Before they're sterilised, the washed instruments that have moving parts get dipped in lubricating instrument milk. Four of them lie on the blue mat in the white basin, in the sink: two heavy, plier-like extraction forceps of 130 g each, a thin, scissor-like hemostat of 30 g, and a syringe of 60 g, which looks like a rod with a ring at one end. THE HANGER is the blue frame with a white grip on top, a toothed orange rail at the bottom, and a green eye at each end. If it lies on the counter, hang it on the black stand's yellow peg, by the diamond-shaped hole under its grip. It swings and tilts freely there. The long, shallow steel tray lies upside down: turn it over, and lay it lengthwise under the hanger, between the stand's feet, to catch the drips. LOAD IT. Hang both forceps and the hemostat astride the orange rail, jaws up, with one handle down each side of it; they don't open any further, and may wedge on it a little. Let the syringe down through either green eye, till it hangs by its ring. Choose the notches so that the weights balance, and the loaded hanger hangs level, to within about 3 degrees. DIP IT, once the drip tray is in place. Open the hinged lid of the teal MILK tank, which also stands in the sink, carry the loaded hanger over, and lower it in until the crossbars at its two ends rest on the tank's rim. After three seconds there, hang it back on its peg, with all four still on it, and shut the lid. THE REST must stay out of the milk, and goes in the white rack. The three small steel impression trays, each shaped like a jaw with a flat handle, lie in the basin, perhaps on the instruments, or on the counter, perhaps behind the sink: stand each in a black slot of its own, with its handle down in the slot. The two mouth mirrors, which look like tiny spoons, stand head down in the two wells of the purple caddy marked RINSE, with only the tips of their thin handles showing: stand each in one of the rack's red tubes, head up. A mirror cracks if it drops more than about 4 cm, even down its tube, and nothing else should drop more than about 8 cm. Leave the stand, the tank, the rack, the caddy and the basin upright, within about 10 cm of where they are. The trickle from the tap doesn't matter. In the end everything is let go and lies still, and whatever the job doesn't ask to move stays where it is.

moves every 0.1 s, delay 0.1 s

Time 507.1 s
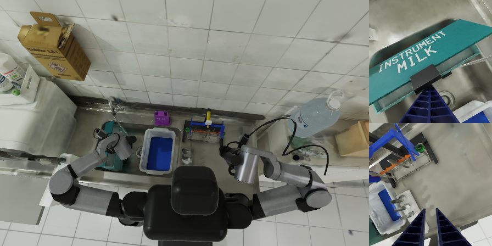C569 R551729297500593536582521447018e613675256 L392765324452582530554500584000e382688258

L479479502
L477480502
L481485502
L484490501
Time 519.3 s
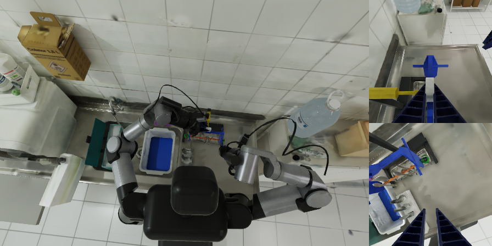C569 R551729297500593536582521447018e613675256 L533726329583554489488500401012e426713304

L501494498
L501494499
L501494498
L500494498
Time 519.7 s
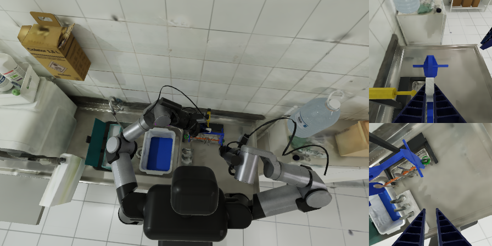C569 R551729297500593536582521447018e613675256 L533726327583554489488500401012e426713304

L500494498
L501494500
L501494501
L501494502
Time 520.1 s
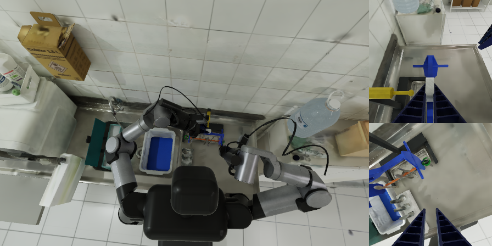C569 R551729297500593536582521447018e613675256 L533726327583554489488500401012e425713303

L501494501
L501494501
L501496501
L500497500
L500498500
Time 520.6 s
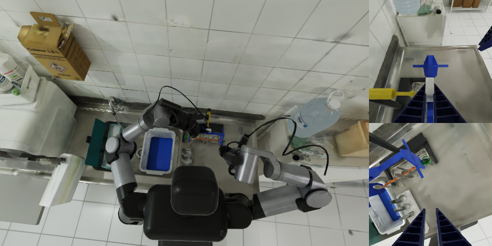C569 R551729297500593536582521447018e613675256 L533725327584554490488500401012e425713303

hold
hold
hold
L493485497500501500490
L485471494500502500490
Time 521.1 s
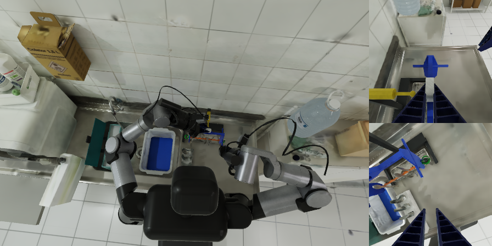C569 R551729297500593536582521447018e613675256 L532723326584554489487500401012e424711303

L480463496500502499490
L479465496500502499490
L473470498500500500490
L466474499500498500490
